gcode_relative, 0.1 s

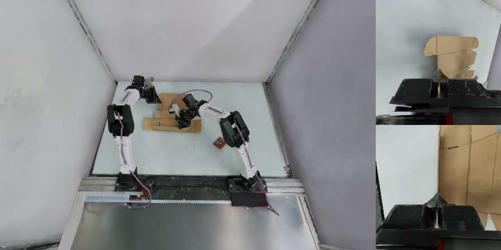R 344 69 55, -10 70 -70, 98 -4 -18, 1. L 525 210 80, 47 -50 -73, -10 -85 52, 1. Camera -179 2 985, 50 2 -87, 1 -100 -1

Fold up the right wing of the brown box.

T1 G91 G1 X0.1 Y0.0 Z0.4 A0.0 B0.0 C0.0 S0.0
T2 G91 G1 X-4.6 Y-1.5 Z4.8 A2.9 B-1.8 C0.4 S0.0
